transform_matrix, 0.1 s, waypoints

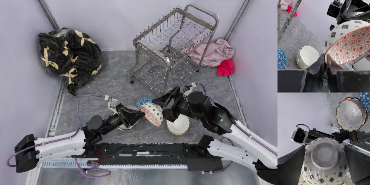R 140 -55 288, 53 74 -41, -26 -32 -91, 78. L 124 20 252, 48 -85 20, -71 -25 66, 4. Camera -170 9 954, 50 3 -87, 1 -100 -3
right matrix: 0.807 -0.258 0.532 0.140 -0.591 -0.322 0.740 -0.055 -0.020 -0.911 -0.412 0.288; gripper: 0.078
left matrix: 0.510 -0.713 0.482 0.124 0.461 -0.246 -0.853 0.020 0.726 0.657 0.203 0.252; gripper: 0.004

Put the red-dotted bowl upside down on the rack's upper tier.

right matrix: 0.807 -0.255 0.533 0.140 -0.591 -0.322 0.740 -0.055 -0.017 -0.912 -0.410 0.288; gripper: 0.037
left matrix: 0.508 -0.711 0.486 0.124 0.465 -0.249 -0.850 0.020 0.725 0.658 0.204 0.252; gripper: 0.000
